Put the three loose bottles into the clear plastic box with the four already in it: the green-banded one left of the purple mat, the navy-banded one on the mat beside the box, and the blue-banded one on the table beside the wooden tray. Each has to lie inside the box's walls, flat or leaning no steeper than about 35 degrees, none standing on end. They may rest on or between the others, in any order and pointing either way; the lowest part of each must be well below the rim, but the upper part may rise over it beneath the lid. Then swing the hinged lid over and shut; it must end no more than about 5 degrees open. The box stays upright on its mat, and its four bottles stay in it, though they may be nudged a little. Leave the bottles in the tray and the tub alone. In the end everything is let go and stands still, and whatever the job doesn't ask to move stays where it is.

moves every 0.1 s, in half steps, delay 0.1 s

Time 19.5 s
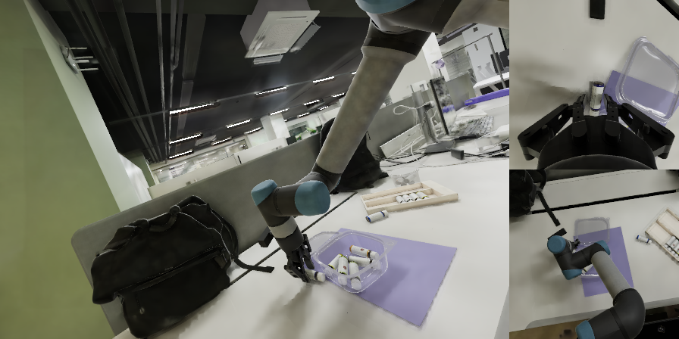C504 R507597380511598513561483577038

R500506502
R500504502
hold
hold
hold
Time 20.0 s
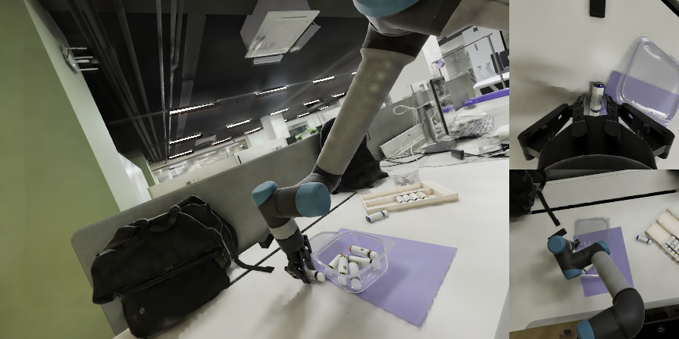C504 R507598380511598513561483577038

hold
R500500500500500502462
R500500500500500502462
R500500500500500500462
R500498500502500500477
R500498500502500500478
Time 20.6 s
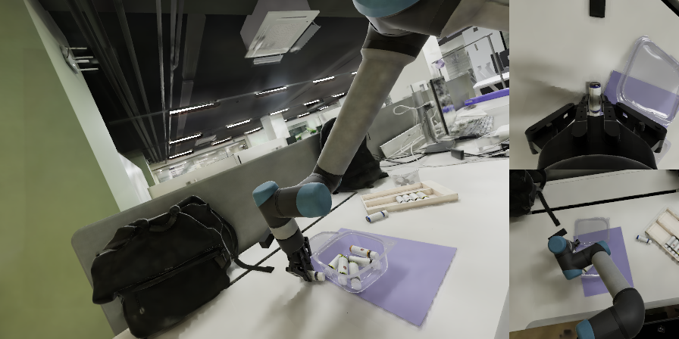C504 R507599381511598513561483577022

R500498498500500500478
R500498498500500500478
hold
hold
hold
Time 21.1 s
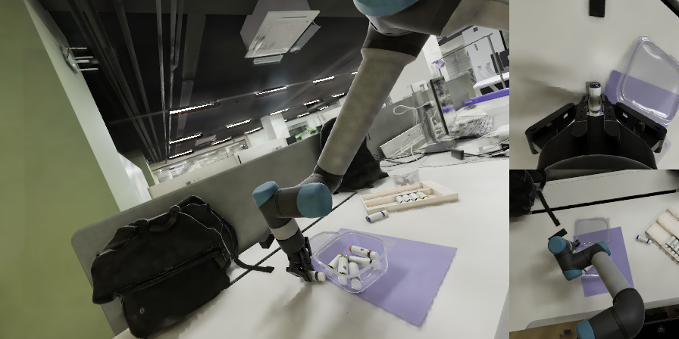C504 R507599380511598514561483577022

hold
R494488501
R488478502
R482470502
R482472500
R484470500
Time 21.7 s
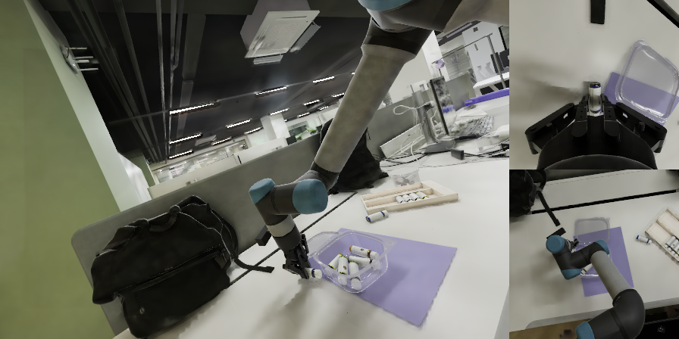C504 R505595380511598514561482577022

R486468500
R490466501
R492466501
R494466501
R496466501
